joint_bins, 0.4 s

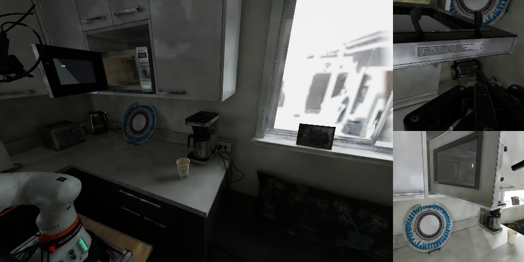R joints 13 -55 34 -117 -2 126 -59, 229 390 643, 85 27 -46, -43 -16 -89, 0. Camera -188 -683 644, 86 36 -36, 38 -92 -2

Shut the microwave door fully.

105 144 142 144 126 132 135 0
